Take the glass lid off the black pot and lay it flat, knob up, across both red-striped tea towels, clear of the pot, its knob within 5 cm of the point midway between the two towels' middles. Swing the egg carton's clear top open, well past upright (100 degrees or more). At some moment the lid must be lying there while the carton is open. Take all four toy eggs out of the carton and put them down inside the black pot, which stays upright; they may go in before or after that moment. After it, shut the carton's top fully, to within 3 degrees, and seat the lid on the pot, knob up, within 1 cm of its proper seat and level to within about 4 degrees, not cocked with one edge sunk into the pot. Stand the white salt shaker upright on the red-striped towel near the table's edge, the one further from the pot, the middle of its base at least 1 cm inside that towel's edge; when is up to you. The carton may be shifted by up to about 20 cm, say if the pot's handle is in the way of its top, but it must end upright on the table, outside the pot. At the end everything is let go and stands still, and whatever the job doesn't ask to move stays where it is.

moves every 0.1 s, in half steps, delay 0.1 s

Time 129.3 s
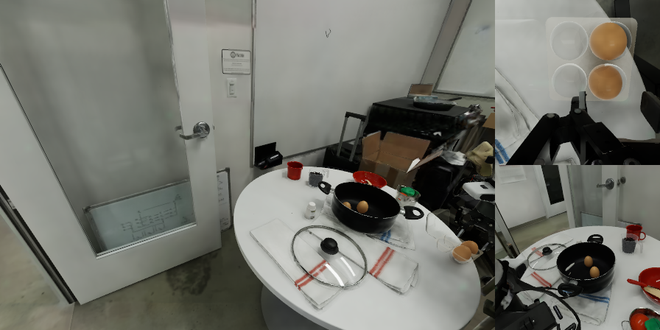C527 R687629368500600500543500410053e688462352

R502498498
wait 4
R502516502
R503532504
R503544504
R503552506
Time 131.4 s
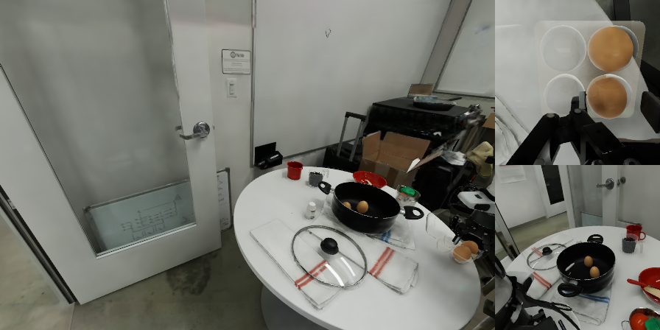C527 R688638368500600499543499410053e687472357

R494514503
R496508501502498498460
R498502500502498498460
R502498500500500498460
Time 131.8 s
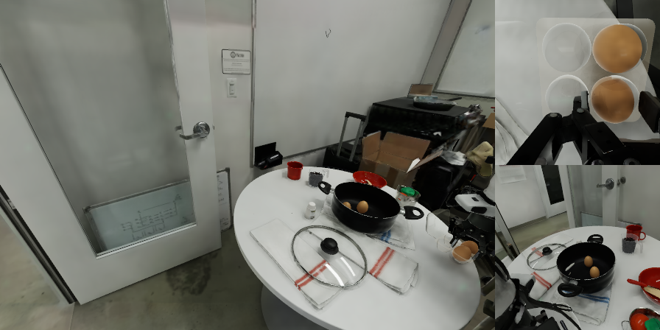C527 R687640368500600500543500410045e686474358

R502496500500500500460
R504496499500502500461
R504496499500502500461
R502496500
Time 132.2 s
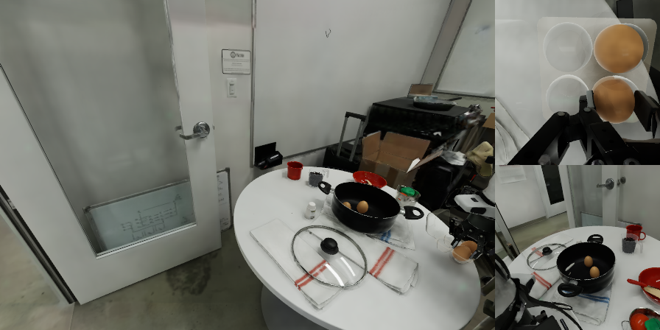C527 R687640368500600500544500410040e684475358

R500496498
R498496498
R498496498
R498496498
R498496498
R498496498
R498496498
R498496498
R498496498
R500496498
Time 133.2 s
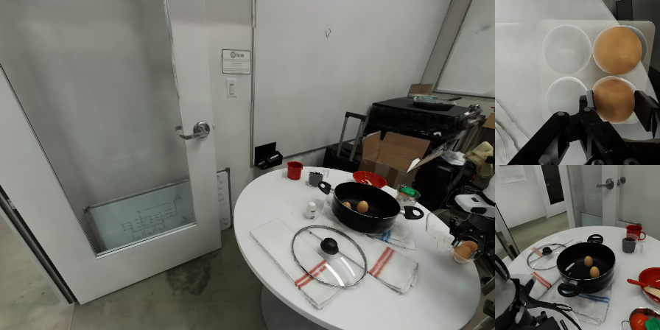C527 R688640368500600500543500410040e684474358

hold
hold
hold
R499484496
R501468490
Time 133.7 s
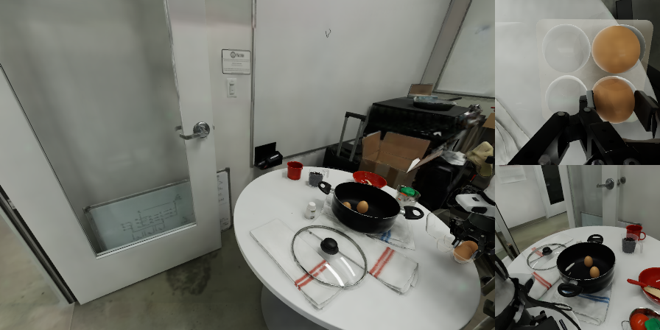C527 R687640368500600500543500410040e685473358

R501442490
R501420494
R501386496
R505360495
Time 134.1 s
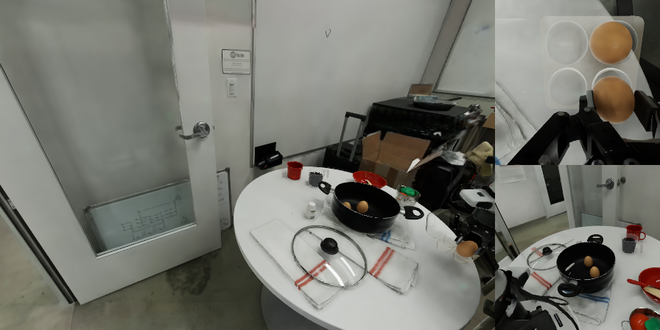C527 R687633367499600501542502409040e686467354

R496342501
R486332504
R464362517
R450398530
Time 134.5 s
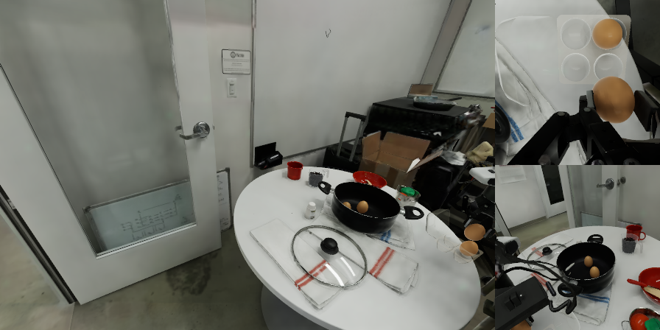C527 R685614369499600501543501410040e691448341

R437432540
R450466530
R445488537
R438500548
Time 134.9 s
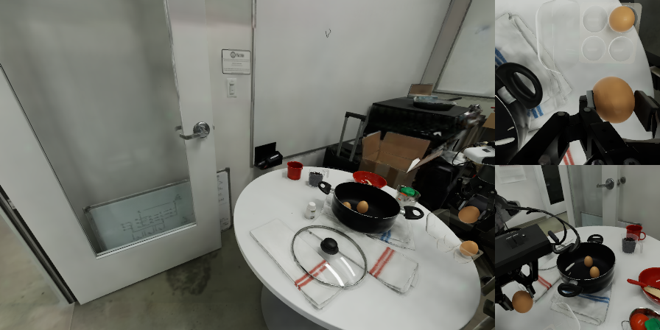C527 R677602373499600502544502410040e693439329

R428506559
R437510552
R427514555
R421518556
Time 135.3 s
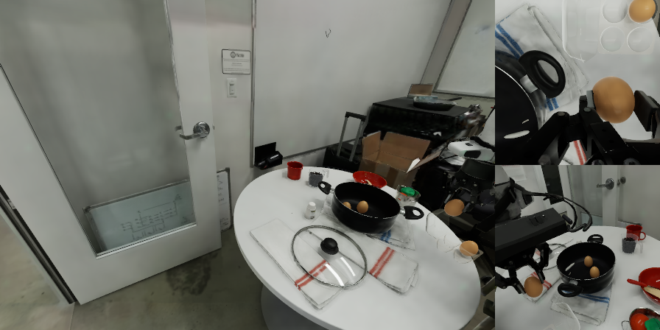C527 R669600380500600502544502410040e691439329

R412520562
R425520552
R421522552
R419522554
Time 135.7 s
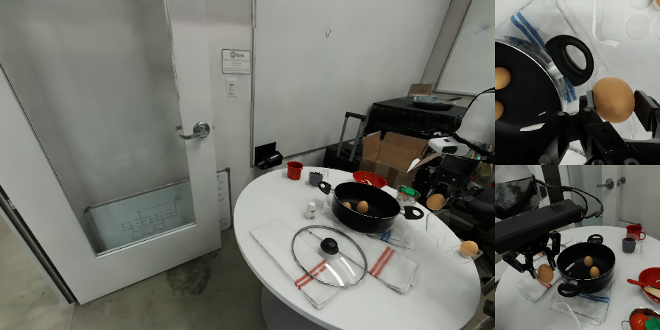C527 R660600386500600502544502410040e687441332

R410522562
R425520552
R421522552
R417522553
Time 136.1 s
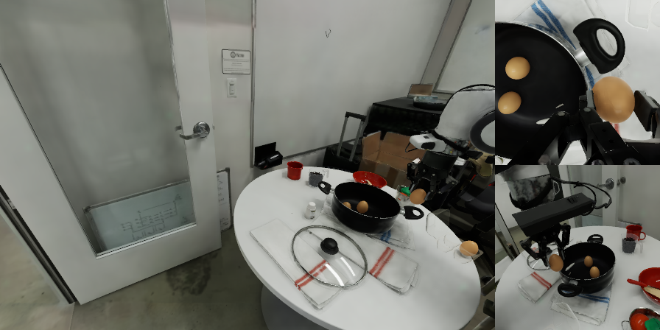C527 R651600394500600502544502410040e684444335

R408524558
R422524548
R420534548
R418544549494502501490
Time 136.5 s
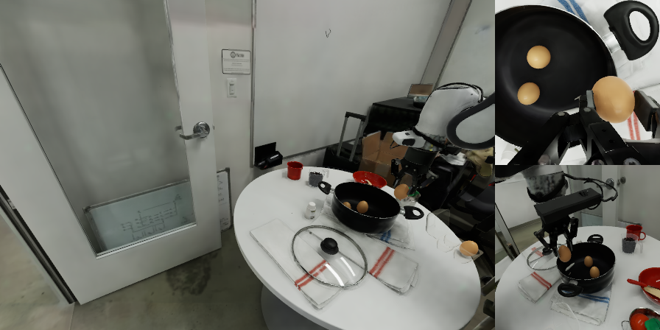C527 R641600401500600503544502410040e680448339

R411550554494502501490
R426548543494502499490
R438570533494502499490
R451590525
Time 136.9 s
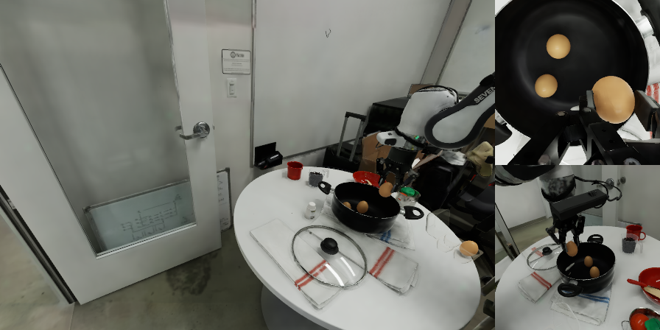C527 R632603407500600502544502410040e677453344

R457610525
R469596521
R475602520
R478604517
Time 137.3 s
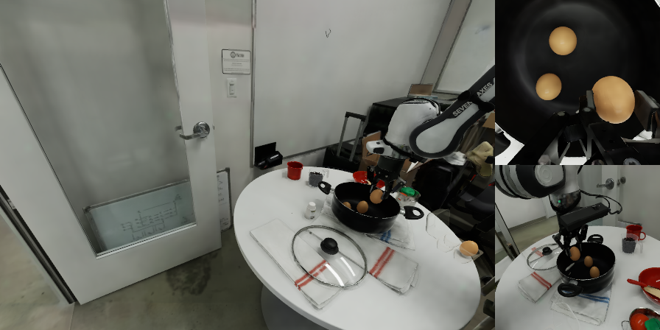C527 R628613409500600500543500410040e673462349

R482604517
R482596515
R484588513
R485578510
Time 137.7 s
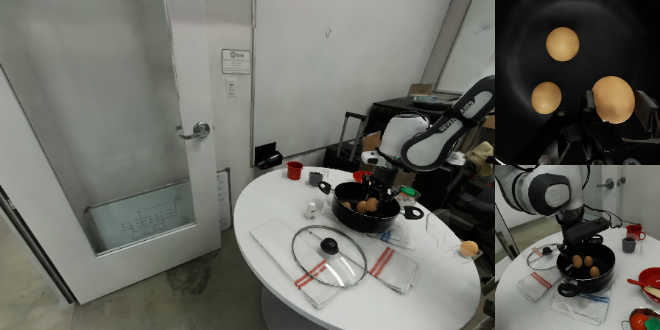C527 R627624410499600499543499410040e671470353

R485570510
R487562508
R487554508
R489550506
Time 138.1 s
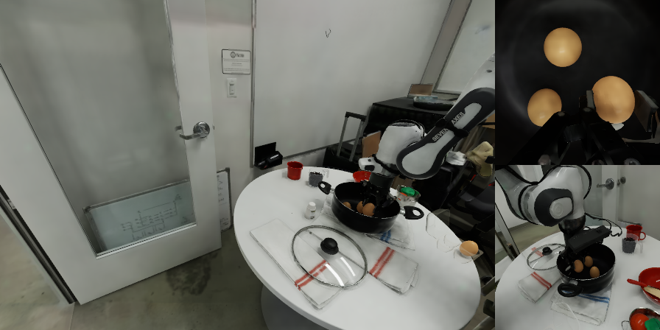C527 R627631410499600499542499409040e670475356

R490548503
R492548501
R494548501
R494544501
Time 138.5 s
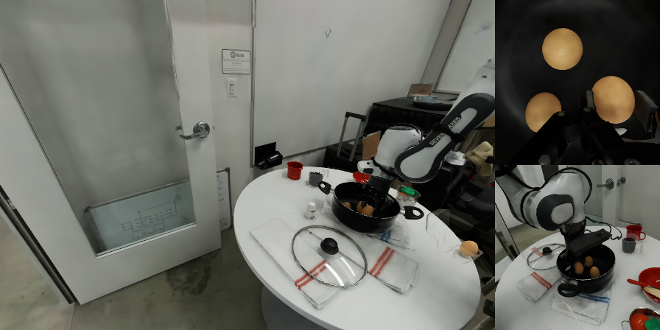C527 R627633410499600499542499409040e669478356

R492538501
R490534501
R490530501
R490528501
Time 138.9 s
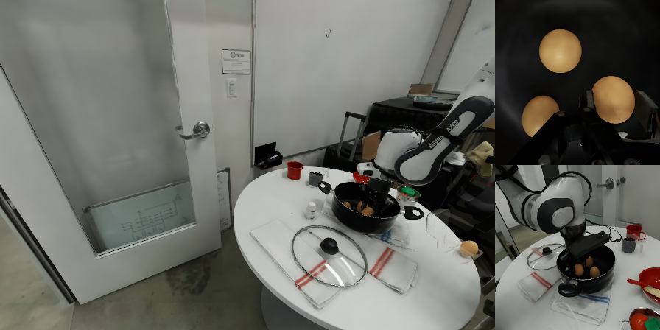C527 R627635410499600499542499409040e669479357

R492528501504498497514
R492528501504498497514
R492526501502498498514
R494520501502498498507
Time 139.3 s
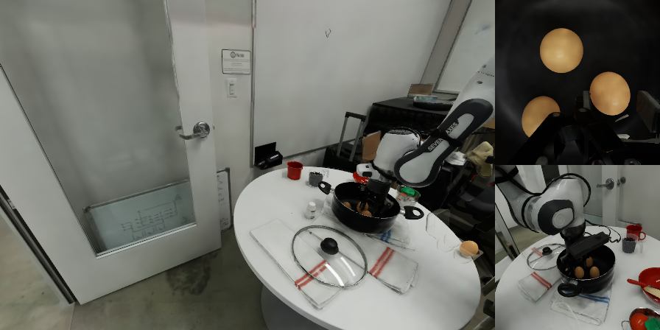C527 R627637410500600500543500410050e667481357

R496510503
R501502504e509504505
R503496504e513500504
R504494501
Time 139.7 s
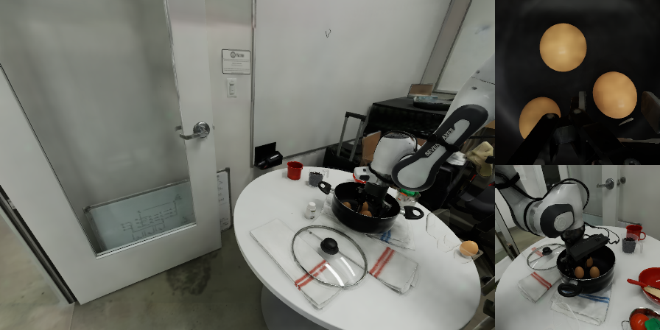C527 R626639410501600501544500410054e666483357

R504496497
R501496496
R499496494
R497496492
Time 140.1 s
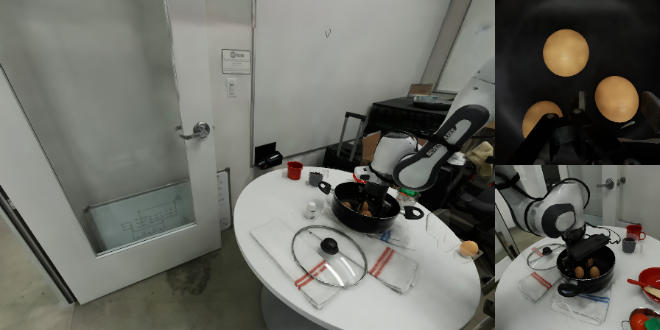C527 R626639411501600501544501410054e667483357

R499498492
R501498492
R503498491
R503500493
